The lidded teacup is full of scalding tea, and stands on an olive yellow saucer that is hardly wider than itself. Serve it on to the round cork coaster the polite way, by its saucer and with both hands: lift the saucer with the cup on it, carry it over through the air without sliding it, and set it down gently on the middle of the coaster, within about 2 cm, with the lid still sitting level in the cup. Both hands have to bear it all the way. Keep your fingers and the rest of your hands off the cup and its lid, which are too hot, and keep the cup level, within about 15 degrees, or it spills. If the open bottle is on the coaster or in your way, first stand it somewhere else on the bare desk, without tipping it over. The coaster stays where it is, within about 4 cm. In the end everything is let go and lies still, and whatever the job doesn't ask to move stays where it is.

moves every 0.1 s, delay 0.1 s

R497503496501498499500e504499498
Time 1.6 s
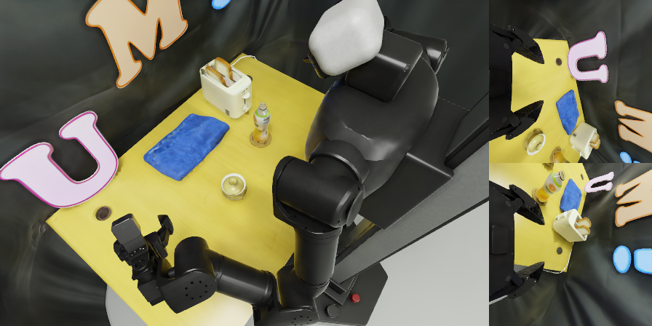C559 R555694498421558522527501596093e614687408 L423697322461559571587498550093e526685276

R488512485503492497500e515498492
R476523467505484496500e529494485
R468533446506478497500e541490479
R464537427503475500500e548484475
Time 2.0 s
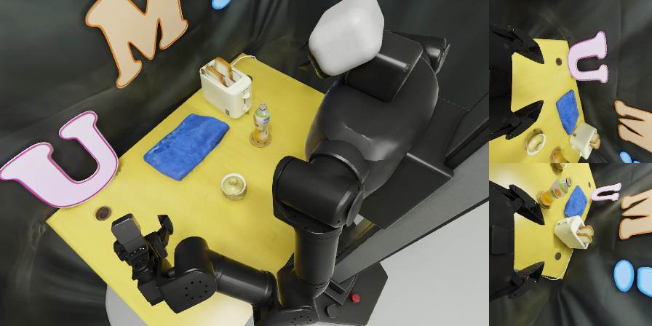C559 R547699490420559514513494599093e622685404 L423697322461559571587498550093e526685276

R466535411499476505500e551478475
R472527404495480509500e549474475
R481518408490486510500e542473477
R489509426490491509500e532477484
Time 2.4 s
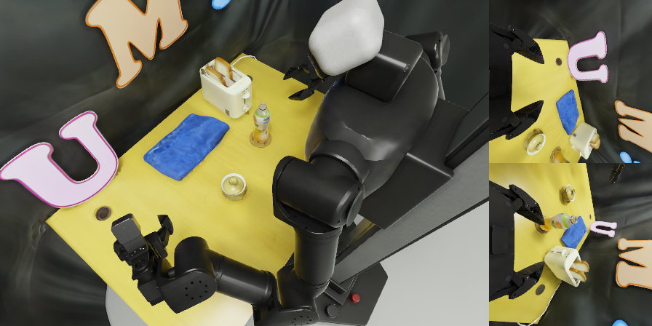C559 R533709457414549489484494598093e639678395 L423697322461559571587498550093e526685276

R496504454493496505500e520484490
R500503480496498501500e509493496
R500500494
hold
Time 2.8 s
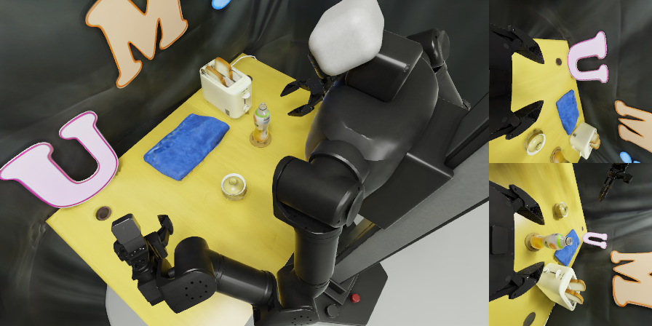C559 R531710441412542480478501598093e646673391 L423697322461559571587498550093e526685276

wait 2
R487507497500501501500e493506502
R457523489e478517509
R433533478e465525516
R440525475499498500500e468521516
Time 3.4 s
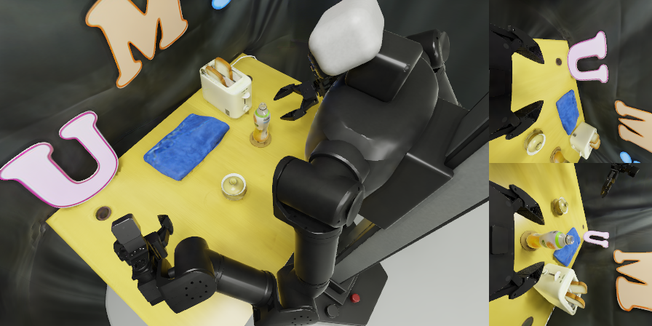C559 R521717439411542482480500598093e643675393 L423697322461559571587498550093e526685276

R470510484e484510509
R492502496
hold
hold
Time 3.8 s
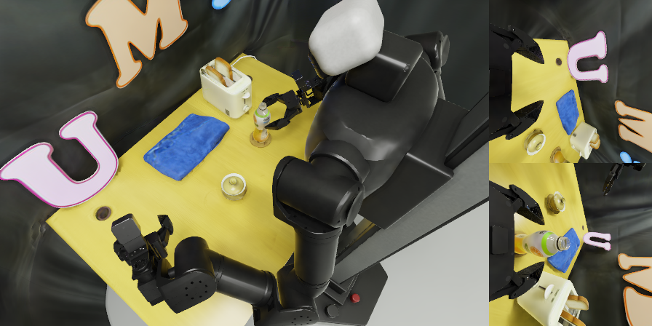C559 R509721434412542480478501598093e636680397 L423697322461559571587498550093e526685276

hold
hold
R500500501500500500462
R500500501500500500462
R500500501500500500467
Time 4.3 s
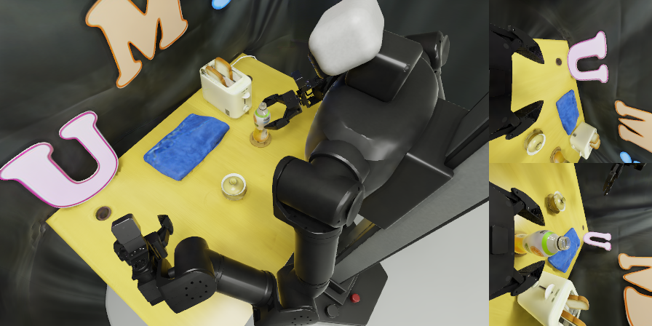C559 R509721434412542480478501598081e636680397 L423697322461559571587498550093e526685276

R500499500500500500483
R500499500500500500490
R500500500500500500489
R500500500500500500489
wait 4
R500494500
R500488500
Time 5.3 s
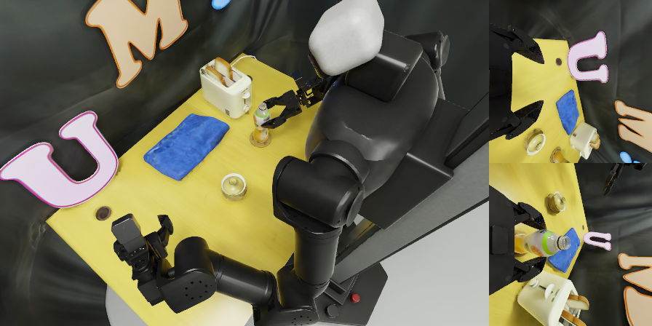C559 R509721434412542480478501598066e636680397 L423697322461559571587498550093e526685276

R500486500
R500487499e509494511
R501487499e510493513
R501489498
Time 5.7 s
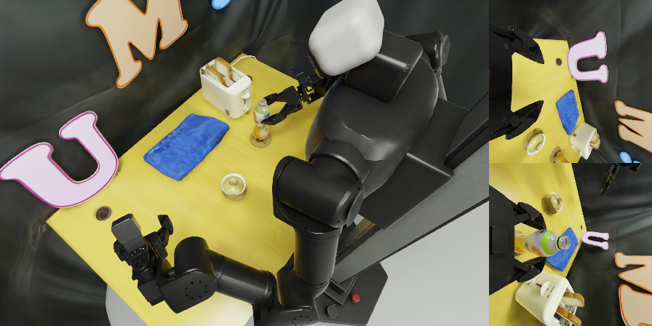C559 R509716435412542480479501598066e637679399 L423697322461559571587498550093e526685276

R500494499
hold
hold
hold
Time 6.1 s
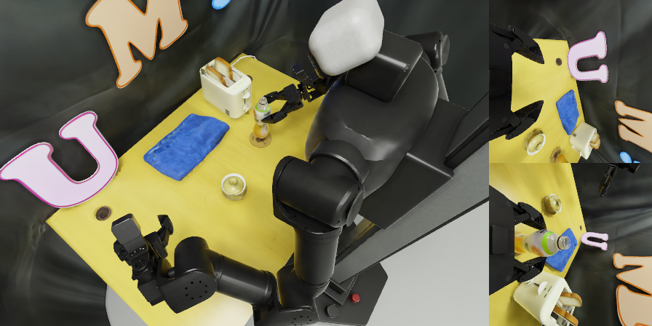C559 R509713434412542480478501598066e638678400 L423697322461559571587498550093e526685276

R502502518500505500490e499501499
R508505564501518500490e494504498
R522510613501532500490e488507497
R541510635501540500490e486508497
R553510622500538500490e487508496
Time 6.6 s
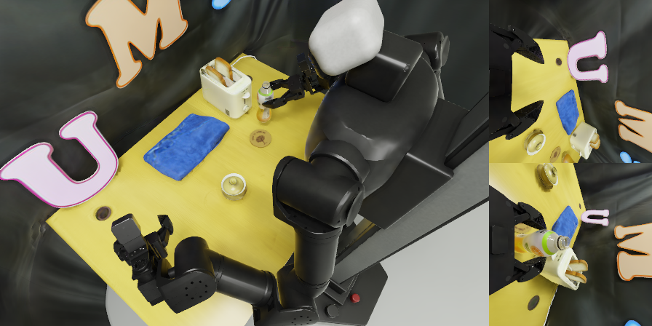C559 R516716464410542508509500600066e636680400 L423697322461559571587498550093e526685276

R543506580499526501490e490505497
R520503534499511501490e495503499
R504500507
hold
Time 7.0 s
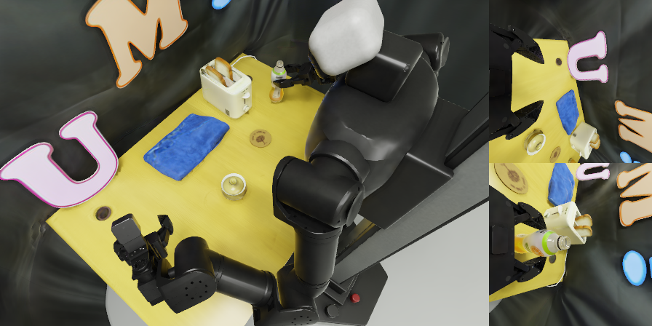C559 R529718492416542534538501593066e633682399 L423697322461559571587498550093e526685276

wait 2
R500502500
R500504500
R500505500
R499505499e511494509
R499505499e513492511
